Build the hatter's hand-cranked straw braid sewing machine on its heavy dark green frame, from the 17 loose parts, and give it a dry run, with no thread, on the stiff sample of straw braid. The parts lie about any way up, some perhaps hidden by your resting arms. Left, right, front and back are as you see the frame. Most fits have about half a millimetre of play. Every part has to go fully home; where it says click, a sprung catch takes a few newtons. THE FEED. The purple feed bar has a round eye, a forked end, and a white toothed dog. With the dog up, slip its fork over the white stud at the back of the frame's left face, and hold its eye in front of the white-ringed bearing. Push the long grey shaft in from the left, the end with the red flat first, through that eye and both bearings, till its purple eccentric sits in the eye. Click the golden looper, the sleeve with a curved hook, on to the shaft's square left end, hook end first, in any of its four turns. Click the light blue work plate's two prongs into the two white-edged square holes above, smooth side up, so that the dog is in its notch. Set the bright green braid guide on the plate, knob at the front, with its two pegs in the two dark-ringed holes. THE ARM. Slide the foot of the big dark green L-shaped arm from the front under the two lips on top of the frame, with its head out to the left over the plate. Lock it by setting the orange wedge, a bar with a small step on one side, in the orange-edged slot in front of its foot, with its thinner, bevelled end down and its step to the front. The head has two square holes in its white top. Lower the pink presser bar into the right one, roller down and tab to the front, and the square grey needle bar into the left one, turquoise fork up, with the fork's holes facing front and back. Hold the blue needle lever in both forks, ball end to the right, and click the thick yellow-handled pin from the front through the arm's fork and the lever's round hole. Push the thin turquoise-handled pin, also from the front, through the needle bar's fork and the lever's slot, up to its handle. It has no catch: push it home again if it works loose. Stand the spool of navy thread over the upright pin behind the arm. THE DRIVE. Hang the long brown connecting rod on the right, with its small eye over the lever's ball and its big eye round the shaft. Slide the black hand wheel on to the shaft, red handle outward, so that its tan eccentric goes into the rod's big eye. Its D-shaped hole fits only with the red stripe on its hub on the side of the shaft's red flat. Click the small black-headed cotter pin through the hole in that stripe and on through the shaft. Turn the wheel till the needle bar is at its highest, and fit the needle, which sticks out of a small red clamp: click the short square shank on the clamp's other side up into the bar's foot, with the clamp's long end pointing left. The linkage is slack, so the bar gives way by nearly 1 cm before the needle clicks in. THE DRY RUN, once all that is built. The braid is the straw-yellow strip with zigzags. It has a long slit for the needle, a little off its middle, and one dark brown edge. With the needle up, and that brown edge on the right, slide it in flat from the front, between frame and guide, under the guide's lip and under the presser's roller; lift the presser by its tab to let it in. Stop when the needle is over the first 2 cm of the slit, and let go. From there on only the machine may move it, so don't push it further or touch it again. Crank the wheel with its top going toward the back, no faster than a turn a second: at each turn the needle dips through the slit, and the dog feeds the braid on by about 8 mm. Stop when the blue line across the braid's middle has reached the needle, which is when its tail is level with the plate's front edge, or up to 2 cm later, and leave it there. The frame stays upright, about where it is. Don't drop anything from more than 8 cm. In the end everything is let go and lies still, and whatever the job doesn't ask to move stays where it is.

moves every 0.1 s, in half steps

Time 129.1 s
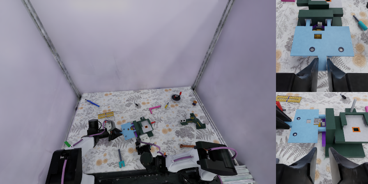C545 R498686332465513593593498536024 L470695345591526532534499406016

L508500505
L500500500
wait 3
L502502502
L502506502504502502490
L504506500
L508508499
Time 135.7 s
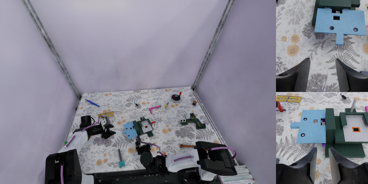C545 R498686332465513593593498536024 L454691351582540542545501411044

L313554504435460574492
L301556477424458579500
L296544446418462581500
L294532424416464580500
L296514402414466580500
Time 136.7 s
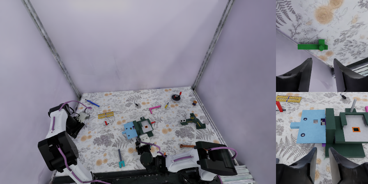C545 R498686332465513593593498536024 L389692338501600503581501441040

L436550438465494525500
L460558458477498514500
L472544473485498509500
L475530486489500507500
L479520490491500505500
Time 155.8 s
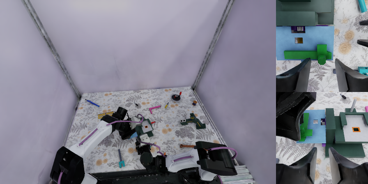C545 R498686332465513593593498536024 L483691340549586517534500406046

L500490498
L494480497
L490470497
L482452496
L474438494504502498500
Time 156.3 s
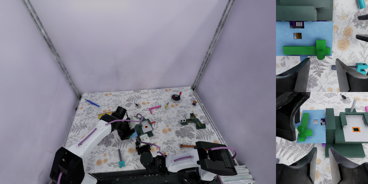C545 R498686332465513593593498536024 L481689339547587516535498406047

L481428512511494489500
L489428531516488479500
L505448555521480468500
L521462576526476458500
L534474590531476453500
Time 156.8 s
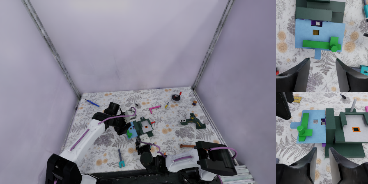C545 R498686332465513593593498536024 L478681346555579528544502410047

L538484588531476451500
L536484582531478449500
L536476582533480449500
L531470575533482449500
L529462571535486449500
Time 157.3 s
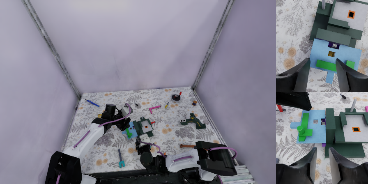C545 R498686332465513593593498536024 L481683358566560545556500417047

L524460561537488445500
L521458554540490443500
R500492524500506500534 L515456538542492440500
R501484550500510498534 L512446525546496440500
R503466597499518494525 L508442501548500442500
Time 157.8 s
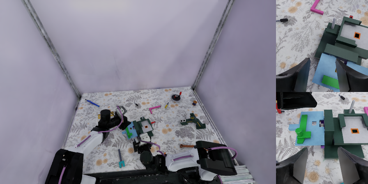C545 R498685335467513594594499533057 L482683364575531558562496422047

R505452637499526490500 L504438484548504444500
R515450660498526482500 L503438470545508452500
R527460663494524475500 L499440464542508460500
R543474659491520469500 L501442466535508471500
R553478656487518469500 L501450470528506479500
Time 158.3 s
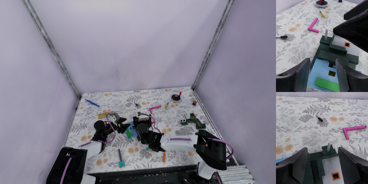C545 R504672367490513599599496511057 L481678358581503559559496420047

R568482651483514468500 L502460482520504484500
R576486648481512468500 L499474488513502489500
R591492641479510468500 L499484494509500493500
R600498634475510469500 L499494494505498494500
R611506623471506471500 L498500496
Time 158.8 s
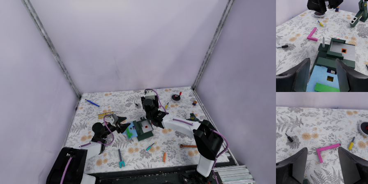C545 R523666397507522597599483497057 L481674357582495557557500418047

R619508618468506473500 L496502496
R631514605466504477500
R635518597464502478500
R643528582462500482500
R648532572459498484500
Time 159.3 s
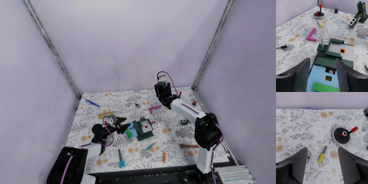C545 R552665418519537591596472491057 L481674356582493557557499418047

R653538557457496490500
R656542545454494494500 L498504502
R658548527452492499500 L498504502
R659554513451492503500 L498504502
R657564495449490511500
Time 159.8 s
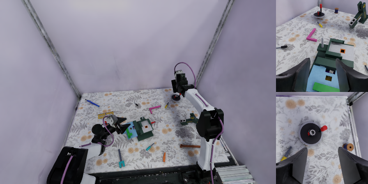C545 R587670427524556579595469494057 L481674356581493558558499418047

R653570480448490517500
R646576462449488527500
R642580447451488533500
R625588434454486542500
R609590428457486546500
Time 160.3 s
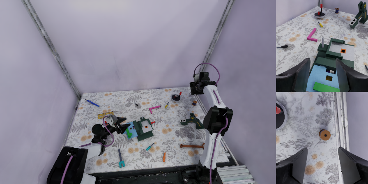C545 R621682421515578561599483497057 L481674356581493558558499419047

R561596454466486541500
R520596482477484532500
R479578506488484521500
R456558520494484516500
R464526519501488510500
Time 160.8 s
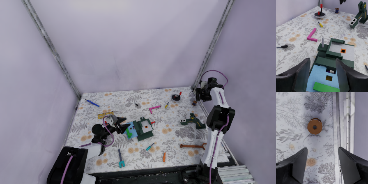C545 R628697416502587550600498501057 L481674356581493558558499419047

R472512517503490506500
R483506514504494504500
R489504513504494504500
R489504511504494504500
R489504511504494504500
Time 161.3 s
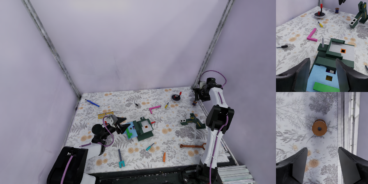C545 R627698417500587550600499502057 L481674356581493558558499419047

R491504511502496504500
R493504509
R495502506
R496498500
R498494498
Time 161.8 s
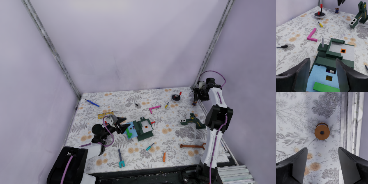C545 R626699419497586550600501504057 L481674356581493558558499419047

R500494498
R500494498
R500494496
R500498496
R501500494
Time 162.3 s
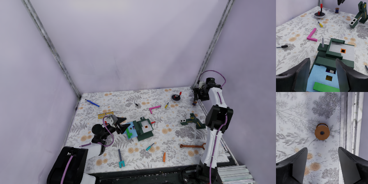C545 R626698419497586551600501504057 L481674356581493558558499419047

R500500496
hold
hold
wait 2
R497514510500504498500
R494528518500508496500
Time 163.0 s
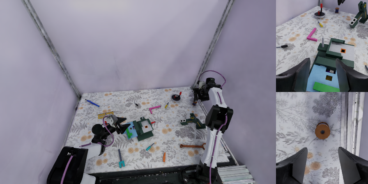C545 R625699419497586550600501504057 L481674356581493558558499419047

R494532520500508496500
R496542524500508498500
R502552520498510498500
R508554519496510498500
R510546517498510498500
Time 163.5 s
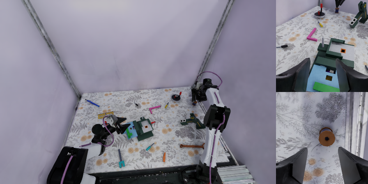C545 R623704421498587549600500503057 L481674356581493558558499419047

R508536519500510498500
R508522519502508498500
R508518521504508498500
R508520521504506498500
R508524521504506498500
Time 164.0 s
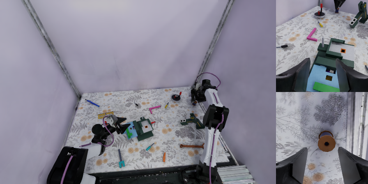C545 R623707422499587549600500502057 L481674356581493558558499419047

R506522519502506498500
R506518517502506498500
R507512515502506498500
R507510511502506498500
R507510509502506498500
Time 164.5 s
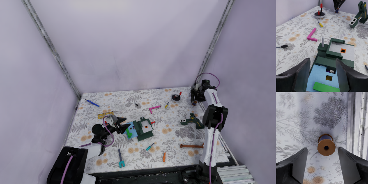C545 R624708423499587549600500501057 L481674356581493558558499419047

R505512507502506498500
R505512507
R504514504
R500516500
R498516496
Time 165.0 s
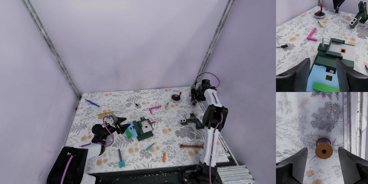C545 R625708425501586551600499499057 L481674356581493558558499419047

R497514494
R497508494
R498502496
hold
R500494500
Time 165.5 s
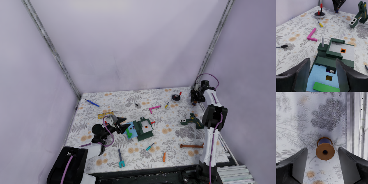C545 R624710424501587550600500499057 L481674356581493558558499419047

R500494500
R502494500
R500494500
R500494500
R500494500
R500494500
R500494500
R500496500
R500496500
R500496500
R500496500500500500460
R500496500500500500460
R500496500500500500460
R500496500500500500470
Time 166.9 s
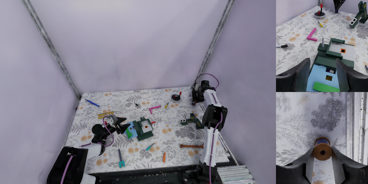C545 R624710424501587550600500499032 L481674356581493558558499419047

R500496500500500500470
R500496500500500500470
R500496500
R500496500
R500496500
R500496500
R500496500
R500496500
R500496500
R500496500
R502496502
R502496502
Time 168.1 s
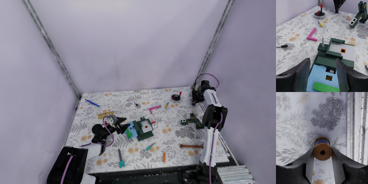C545 R624710424501587549600500499032 L481674356581493558558499419047

R502496504
hold
hold
hold
R500504500
R500504500
R500504500
R500504500
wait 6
R500504500
R500494500
R500486500
R500474500
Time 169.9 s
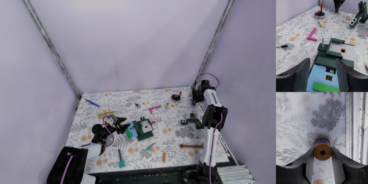C545 R624708424501587550600499499032 L481674356581493558558499419047

R500460500
R480450502500496500490
R460454498496492502490
R404460495492480501490
R356460494490470503490
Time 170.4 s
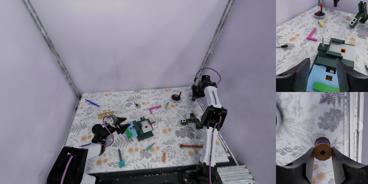C545 R619697427500584554600498503032 L481674356581493558558499419047

R321462485488462503490
R309454480490460501490
R316456468492460499490
R327454457492462499490
R336446446494462499490
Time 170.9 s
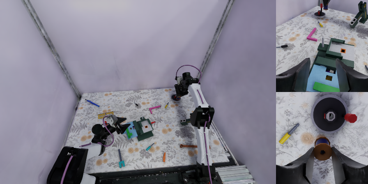C545 R582692426487587548596499528032 L481674356581493558558499419047

R339430438498462500490
R338414430502462500490
R338400424506460503490
R342398413506460503490
R347406403506460503490
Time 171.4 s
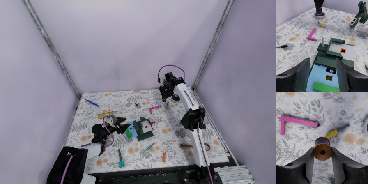C545 R548685414476588541586499551032 L481674356581493558558499419047

R351412393504458502490
R356418384504458502490
R365428373502458502490
R372438365500458502490
R385444360500458502490
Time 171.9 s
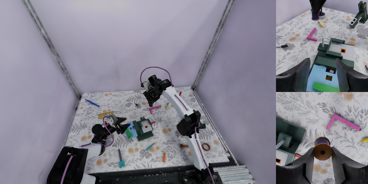C545 R519675394465587534569499572032 L481674356581493558558499419047

R392446365502458504490
R423466384500466502490
R444478408502472504490
R473490449504484504490
R492494479505492507490
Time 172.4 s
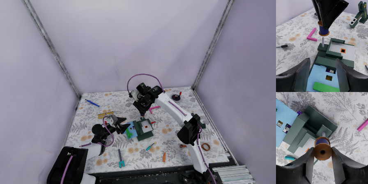C545 R504675374461589524554501584032 L481674356581493558558499419047

R498484500507498509490
R500476502507498509490
R500466502507498509490
R502466500507498507490
R504466498507498507490
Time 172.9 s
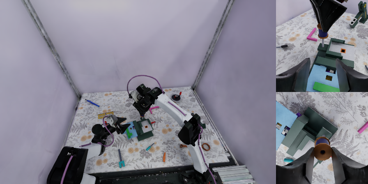C545 R503677374461588525553500585032 L481674356581493558558499419047

R504466496505498507490
R504470496505498507490
R502478498
R502494500
R502508502
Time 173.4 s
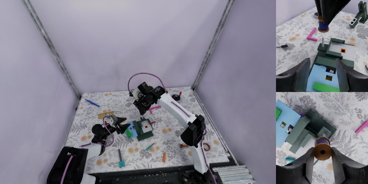C545 R504671373457586528552499585032 L481674356581493558558499419047

R502514502
R502512502
R502512502
R500510502
R500510502
R498510502
R498508502
R498508502
R500508502
R498508500
R498508502
R500508500
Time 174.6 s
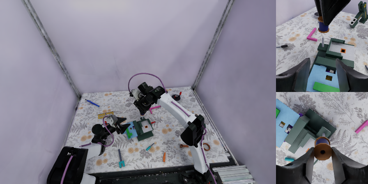C545 R504672374457586527553499585032 L481674356581493558558499419047

R500506500
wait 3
R504506502500498498490
R505514507500496498490
R507518507
R507522507500494496490
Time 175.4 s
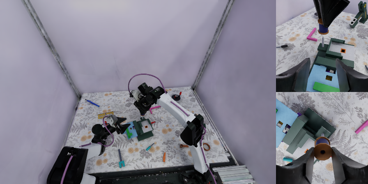C545 R505674374458587526552499586032 L481674356581493558558499419047

R503522506502492496490
R499518506502492498490
R500516504502492498490
R500514502
R500514502
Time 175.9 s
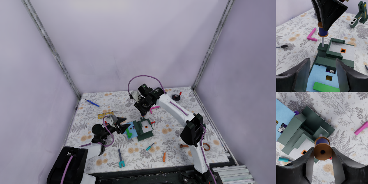C545 R505677375459588525549498587032 L481674356581493558558499419047

R500512502
R500506502
hold
hold
hold
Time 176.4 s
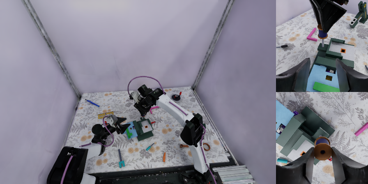C545 R505679375459588525548498588032 L481674356581493558558499419047

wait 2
R502496498
R500496498
R500494498
R500494498
R500494498
R496496496
R493498491
R491498489
R491498489
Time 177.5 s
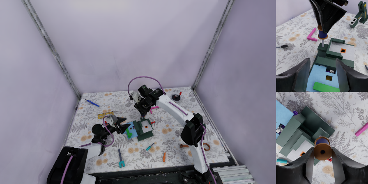C545 R505679375458587525548498588032 L481674356581493558558499419047

R493498491
R497498494
R497498494
R497498494
R496498496
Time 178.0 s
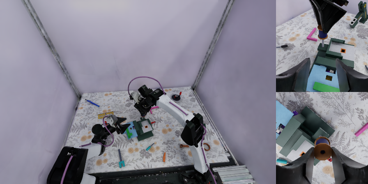C545 R505679375458587525548498588032 L481674356581493558558499419047

R496498496
R496498496
R496498496
R496498496
hold
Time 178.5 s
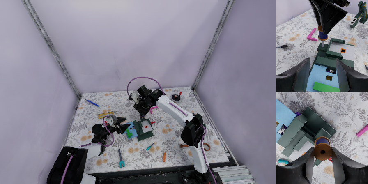C545 R504679374458587525548497588032 L481674356581493558558499419047

R504498502
R506498505
R506498505
R506498503
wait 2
R506498505
R511498509
R509498509
R509496507
R507496507
R503496506
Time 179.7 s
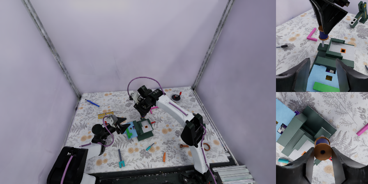C545 R505679374459588525548498588032 L481674356581493558558499419047

R503496506
R503496506
R503496506
R501496506
R500496504
R500496504
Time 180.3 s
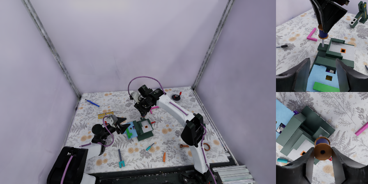C545 R505679375458587525548498588032 L481674356581493558558499419047

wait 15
R494504495
R491504491
R491504491
R491504493
R494504495
R494504495
R494504495
R494504495
R494504495
R494504495
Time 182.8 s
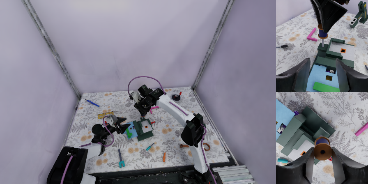C545 R505678375458587525548498588032 L481674356581493558558499419047

R496504498
hold
hold
R502504502
R502504502
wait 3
